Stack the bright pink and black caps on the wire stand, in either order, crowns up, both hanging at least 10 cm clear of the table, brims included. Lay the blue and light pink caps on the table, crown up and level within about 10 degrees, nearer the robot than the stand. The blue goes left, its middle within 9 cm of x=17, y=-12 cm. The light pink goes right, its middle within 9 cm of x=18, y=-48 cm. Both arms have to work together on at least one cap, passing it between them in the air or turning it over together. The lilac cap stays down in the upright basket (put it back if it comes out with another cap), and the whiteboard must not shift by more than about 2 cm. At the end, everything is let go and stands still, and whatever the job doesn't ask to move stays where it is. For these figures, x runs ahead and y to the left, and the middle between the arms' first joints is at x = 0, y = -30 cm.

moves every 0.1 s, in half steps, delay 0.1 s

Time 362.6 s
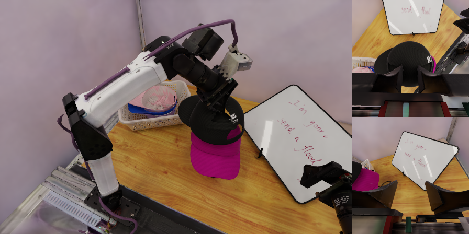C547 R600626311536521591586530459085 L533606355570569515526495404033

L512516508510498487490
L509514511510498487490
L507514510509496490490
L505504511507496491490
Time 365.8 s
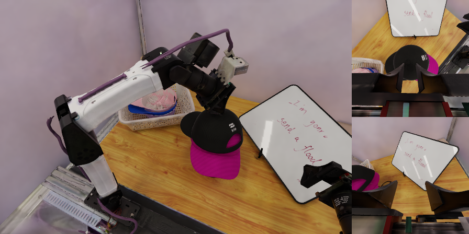C547 R600626311536521591586530459085 L531609358572565522534494406026

L427502542484456468500
L439490546488456462500
L443492550488456462500
L447496553487458460500
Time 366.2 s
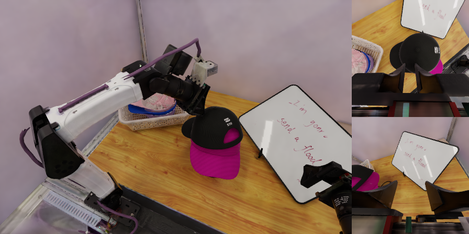C547 R600626311536521591586530459085 L517615364571562533554481418025

L445500554488458462500
L446498552488458462500
L447492549490460461500
L447490549490460461500
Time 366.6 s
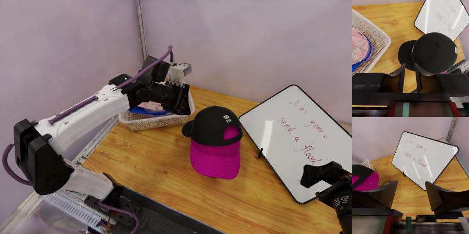C547 R600626311536521591586530459085 L505623372568558545570467437025

L445494550490460461500
L444496548491460463500
L444498548491460463500
L444498548493460464500
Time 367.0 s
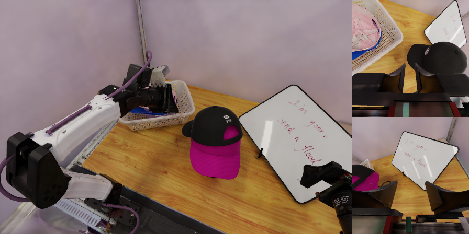C547 R600626311536521591586530459085 L494628379562555556578453459025

L443498550493460464500
L443498550493460464500
L441496551493460464500
L441498551494462466500
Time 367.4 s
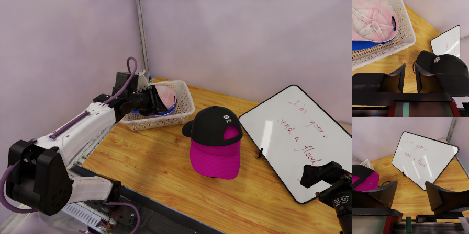C547 R600626311536521591586530459085 L484634384555554564579442480025

L440498552495462467500
L440500552495462467500
L438506553493460468500
L438514553491460469500
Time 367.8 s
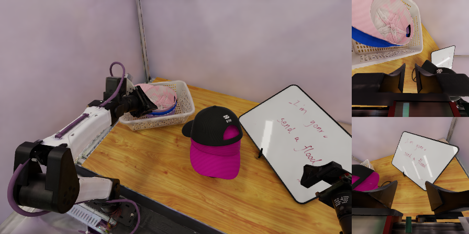C547 R600626311536521591586530459085 L471639392544552573572431506025

L436514554491460469500
L435514556492460471500
L431512558492458471500
L432512555493458473500
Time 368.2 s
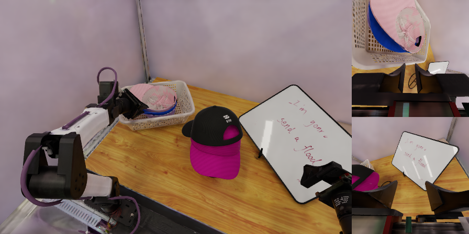C547 R600626311536521591586530459085 L461646398534555576559425528025

L437510551493460475500
L446504543496468480500
L456500539499474483500
L460496534501478487500
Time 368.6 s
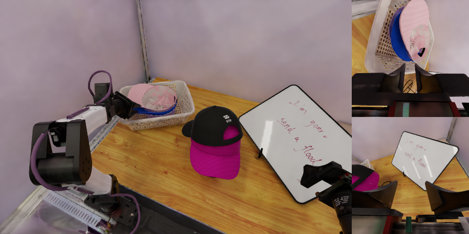C547 R600626311536521591586530459085 L453651403526558577545422544025

L465492535502480490500
L468488531503482492500
L471484530506484493500
L473478529507488495500
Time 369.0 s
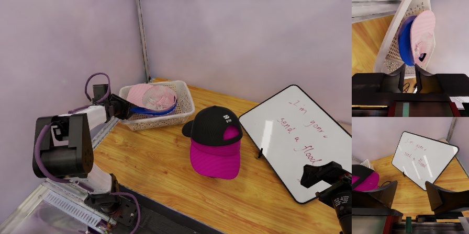C547 R600626311536521591586530459085 L449654405521560577537422551025

L474478531507488495500
L474478531507490495500
L474476531507488497500
L477470532510492498500
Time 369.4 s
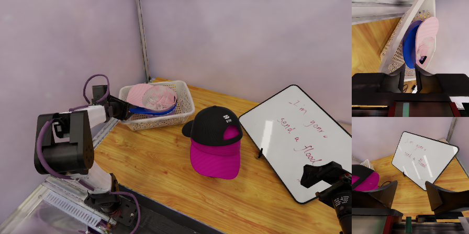C547 R600626311536521591586530459085 L447656405519563576533423555025

L482464529513494499500
L485462530513496501500
L488460527513498501500
L488460527513498501500
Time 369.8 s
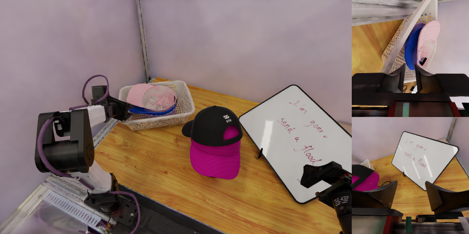C547 R600626311536521591586530459085 L446656406518563576531423556025

L488460527513498501500
L491464524513498501500
L496478515509500501500
L501492506
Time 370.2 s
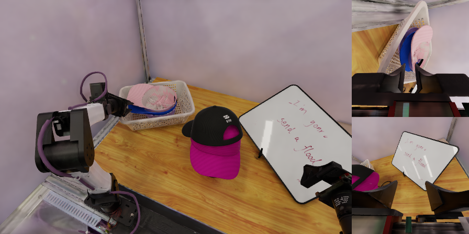C547 R600626311536521591586530459085 L445652409517559579531421552025

hold
hold
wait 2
L503510507497500497500
L507518517494500496500
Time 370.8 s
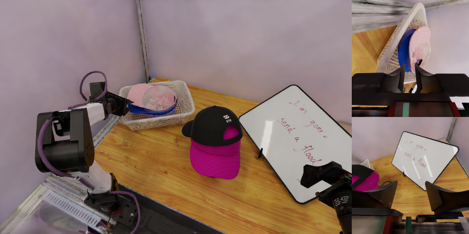C547 R600626311536521591586530459085 L444652410517558580531420552025

L509526527496498495500
L511526530
L508520525
L511512526
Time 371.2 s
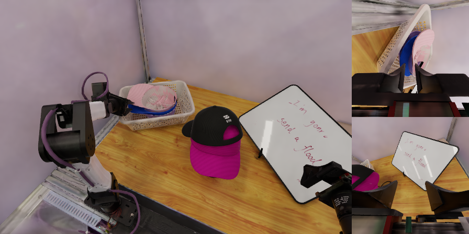C547 R600626311536521591586530459085 L444657413517561578528421555025

L512506523
L512504523
L511506519
L511506515
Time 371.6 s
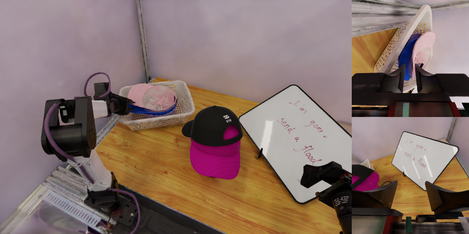C547 R600626311536521591586530459085 L445658416517560578528421554025

L511508515
L511508515
L510508513
L510504509
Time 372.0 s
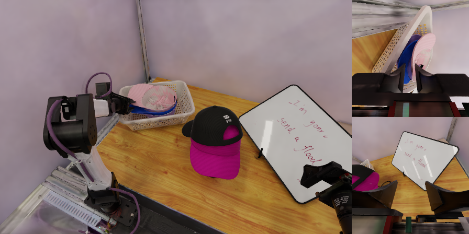C547 R600626311536521591586530459085 L445659418517559579528420554025

L509502505
L509502501
L509502501
L509502501
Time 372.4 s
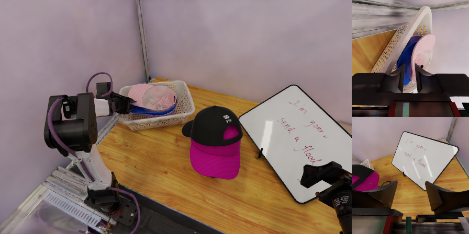C547 R600626311536521591586530459085 L445659419517559579528420554025

L508502499
hold
hold
hold
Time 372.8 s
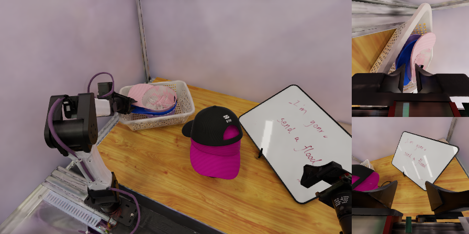C547 R600626311536521591586530459085 L446659419517559579529421554025

L500496500511502500474
L500490500523506497474
L501492497521506498484
L499514483509504501495
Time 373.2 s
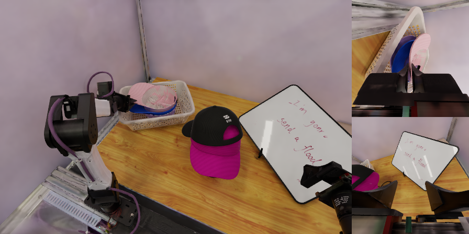C547 R600626311536521591586530459085 L447657421518552584528416546005

L503502486503506501495
L503496486500504500495
L503480486
L504462485
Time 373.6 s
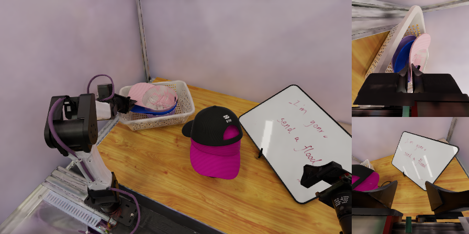C547 R600626311536521591586530459085 L447657421518551584528415545005

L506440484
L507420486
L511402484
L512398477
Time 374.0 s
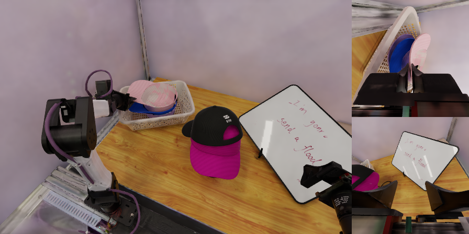C547 R600626311536521591586530459085 L447648420518550585528415544005

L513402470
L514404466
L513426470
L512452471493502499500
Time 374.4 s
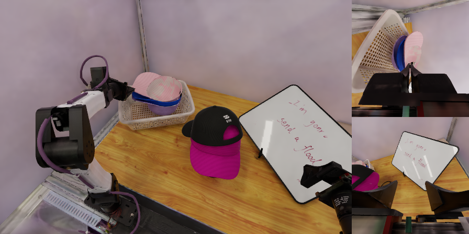C547 R600626311536521591586530459085 L449631419518547586529414541000

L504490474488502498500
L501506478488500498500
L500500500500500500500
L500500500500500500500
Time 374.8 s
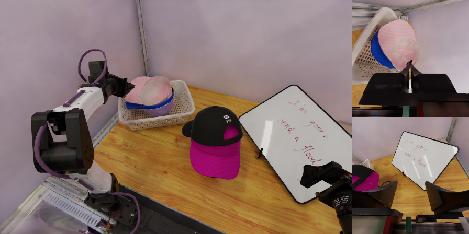C547 R600626311536521591586530459085 L449630417519550585529415544000

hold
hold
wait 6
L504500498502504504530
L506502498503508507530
